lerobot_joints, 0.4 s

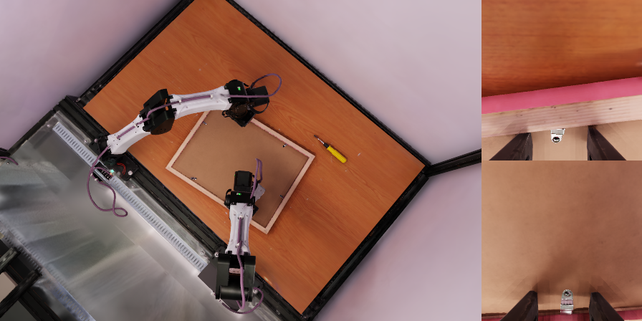R joints 38 86 45 -50 0 36, 176 -169 25, -1 -1 -100, 4 -100 1, 30. L joints -30 142 124 -71 0 -32, 419 57 25, 3 -1 -100, 3 -100 1, 32. Camera 110 -227 1357, 14 13 -98, 67 -74 0
{"right_j1.pos": 38.2, "right_j2.pos": 86.0, "right_j3.pos": 45.0, "right_j4.pos": -49.9, "right_j5.pos": 0.4, "right_j6.pos": 35.6, "right_grip.pos": 34, "left_j1.pos": -30.2, "left_j2.pos": 141.6, "left_j3.pos": 124.2, "left_j4.pos": -70.6, "left_j5.pos": -0.2, "left_j6.pos": -32.1, "left_grip.pos": 37}

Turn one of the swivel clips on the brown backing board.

{"right_j1.pos": 38.1, "right_j2.pos": 86.1, "right_j3.pos": 44.0, "right_j4.pos": -49.1, "right_j5.pos": 0.2, "right_j6.pos": 36.0, "right_grip.pos": 0, "left_j1.pos": -30.4, "left_j2.pos": 141.9, "left_j3.pos": 124.1, "left_j4.pos": -70.7, "left_j5.pos": -0.4, "left_j6.pos": -32.2, "left_grip.pos": 0}
